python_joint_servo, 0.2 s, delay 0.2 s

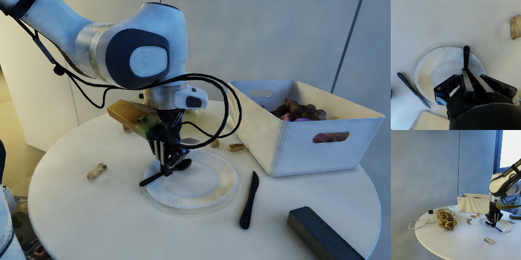R joints -14 -31 -9 -161 -7 131 4, 320 -131 25, 0 0 -100, 38 93 0, 10. Camera -62 -355 346, 83 33 -44, 39 -92 4
arm.servo_j([-0.242, -0.540, -0.163, -2.811, -0.117, 2.292, 0.074])
arm.gripper.move(0.010)

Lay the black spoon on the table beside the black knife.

arm.servo_j([-0.242, -0.590, -0.168, -2.747, -0.122, 2.176, 0.041])
arm.gripper.move(0.000)
